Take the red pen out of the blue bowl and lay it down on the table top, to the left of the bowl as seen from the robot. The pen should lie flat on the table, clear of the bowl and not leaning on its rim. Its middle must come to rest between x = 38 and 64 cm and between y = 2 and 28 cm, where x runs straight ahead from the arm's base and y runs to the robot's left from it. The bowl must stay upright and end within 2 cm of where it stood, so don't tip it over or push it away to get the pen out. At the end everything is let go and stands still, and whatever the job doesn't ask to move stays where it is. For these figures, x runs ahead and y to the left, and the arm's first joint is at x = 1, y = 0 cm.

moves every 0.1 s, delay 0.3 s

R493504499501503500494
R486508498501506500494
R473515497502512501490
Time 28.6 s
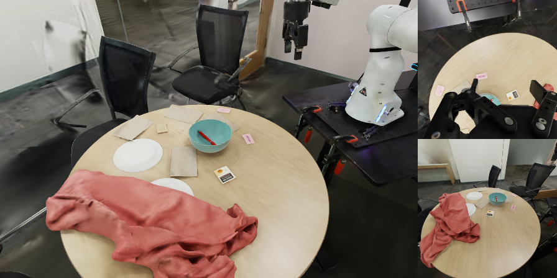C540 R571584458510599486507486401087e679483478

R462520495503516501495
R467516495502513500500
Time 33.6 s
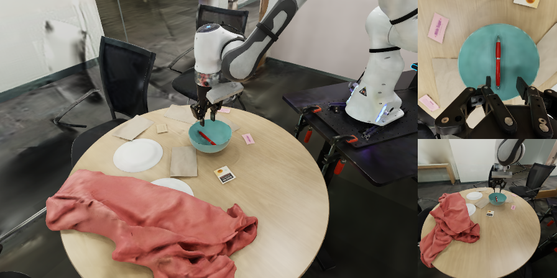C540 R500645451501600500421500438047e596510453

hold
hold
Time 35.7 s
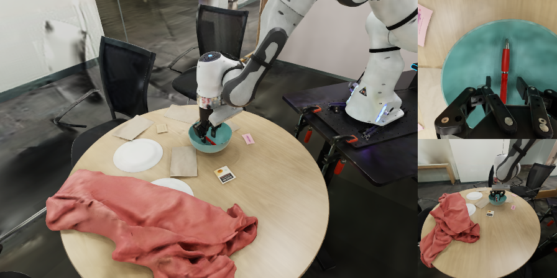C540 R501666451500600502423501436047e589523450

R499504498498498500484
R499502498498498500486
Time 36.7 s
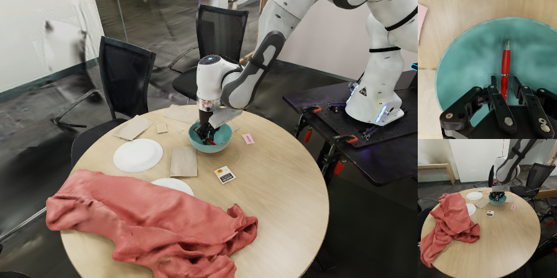C540 R501669450500600500425500434031e587524451

R500499500500500500469
R500499500500500500469
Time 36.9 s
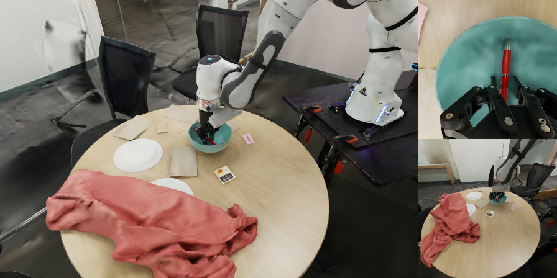C540 R501669450500600500425500434031e587524451

R500499500500500500471
R500499500500500500480
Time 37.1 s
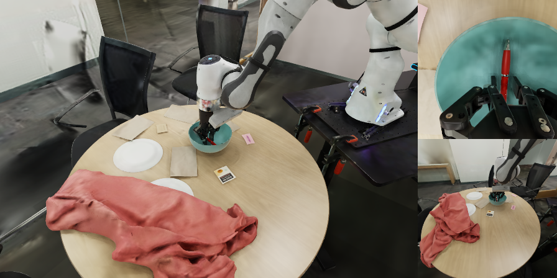C540 R501669450500600500425500434028e587524451

R500499500500500500488
R500499500500500500488
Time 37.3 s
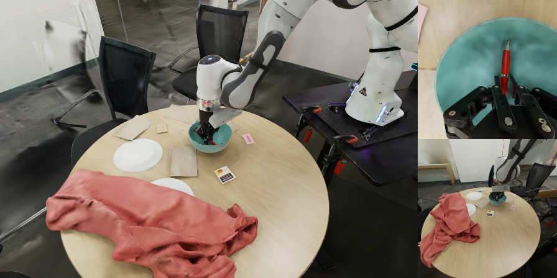C540 R501669450500600500425500434012e587524451

R500499500500500500488
hold
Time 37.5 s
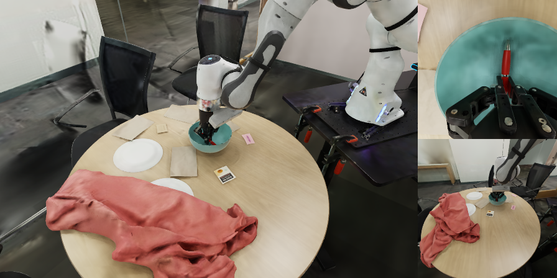C540 R501669450500600500425500434012e587524451

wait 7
R502497500
R503495500
R506489500
R508483499
R511473499
R515465499
R517455499
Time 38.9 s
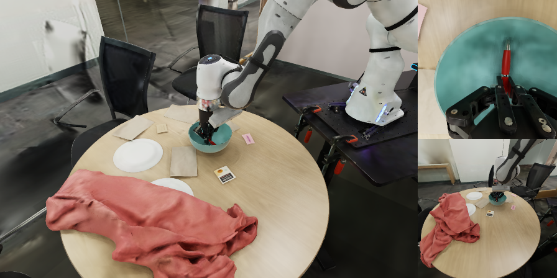C540 R500668450499600500425499434012e588524451

R518447500
R525443494501500497490
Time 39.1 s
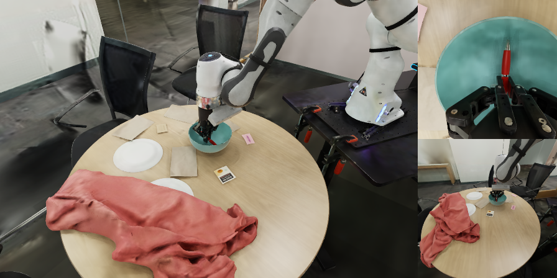C540 R499664449498600499425498434012e589521452

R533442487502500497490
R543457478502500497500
